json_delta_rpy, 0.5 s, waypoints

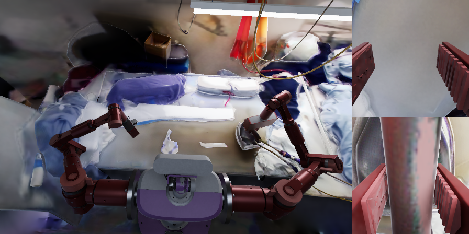R 431 -452 120, 0 -3 -100, 28 -96 3, 32. L 388 281 129, 9 -11 -99, -75 -67 1, 49. Camera -99 28 1179, 49 0 -87, 4 -100 3

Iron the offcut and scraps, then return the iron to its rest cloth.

{"right": {"position": {"x": -75.0, "y": -117.3, "z": 21.1}, "rotation": {"roll": 0.7, "pitch": 0.9, "yaw": -2.8}, "grip": 0.00}, "left": {"position": {"x": -0.1, "y": 0.0, "z": 0.0}}}
